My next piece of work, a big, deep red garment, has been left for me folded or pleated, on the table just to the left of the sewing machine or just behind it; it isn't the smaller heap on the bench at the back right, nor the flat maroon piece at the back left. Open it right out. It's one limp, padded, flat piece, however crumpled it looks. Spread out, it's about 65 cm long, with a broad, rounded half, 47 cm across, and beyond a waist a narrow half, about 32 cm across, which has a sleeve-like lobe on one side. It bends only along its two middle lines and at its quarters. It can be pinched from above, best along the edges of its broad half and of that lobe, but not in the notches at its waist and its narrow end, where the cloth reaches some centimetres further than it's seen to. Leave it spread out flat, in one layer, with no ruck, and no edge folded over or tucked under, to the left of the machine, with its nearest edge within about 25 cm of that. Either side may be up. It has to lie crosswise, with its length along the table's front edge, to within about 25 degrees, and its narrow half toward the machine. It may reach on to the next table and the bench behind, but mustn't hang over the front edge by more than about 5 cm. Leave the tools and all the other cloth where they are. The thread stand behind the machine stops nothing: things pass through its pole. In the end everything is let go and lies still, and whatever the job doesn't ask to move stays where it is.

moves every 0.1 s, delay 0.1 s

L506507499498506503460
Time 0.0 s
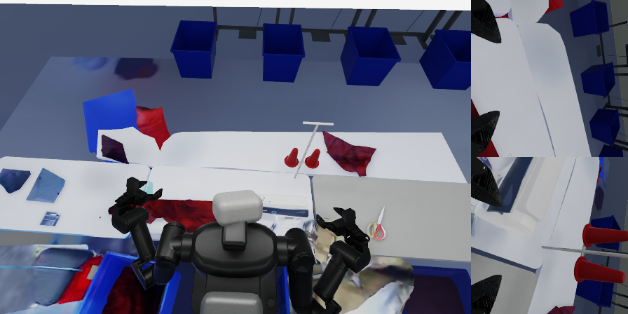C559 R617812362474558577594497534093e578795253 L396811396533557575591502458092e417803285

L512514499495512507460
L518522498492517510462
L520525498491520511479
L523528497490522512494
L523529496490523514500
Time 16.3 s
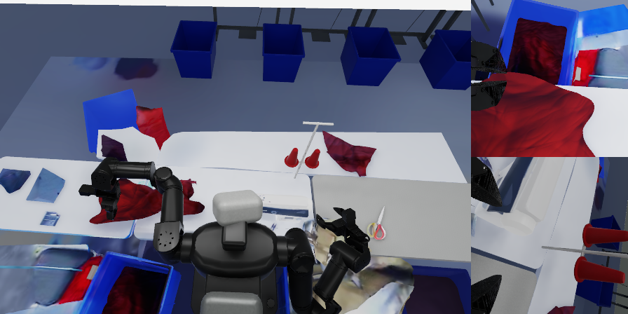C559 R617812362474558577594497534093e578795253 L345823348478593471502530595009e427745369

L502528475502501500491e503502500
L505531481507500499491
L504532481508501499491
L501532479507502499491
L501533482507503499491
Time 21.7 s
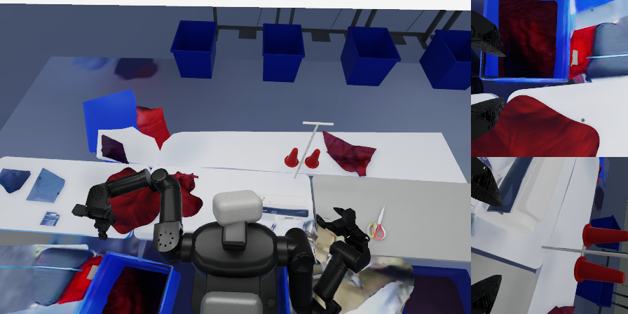C559 R617812362474558577594497534093e578795253 L341829336477597492517512598060e425745368

hold
hold
hold
hold
hold
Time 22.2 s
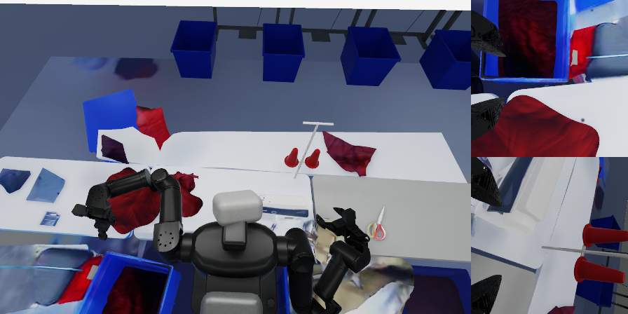C559 R617812362474558577594497534093e578795253 L341829336477597492517512598060e425745368

hold
hold
hold
hold
hold
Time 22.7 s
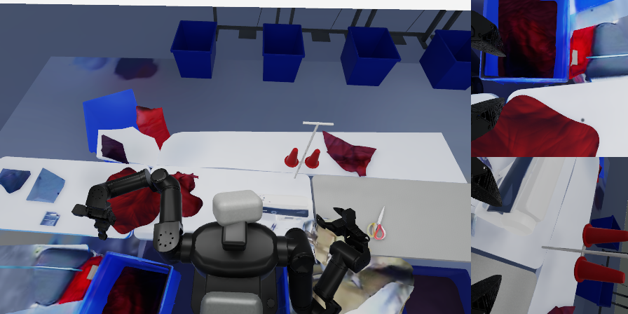C559 R617812362474558577594497534093e578795253 L341829336477597492517512598060e425745368

done
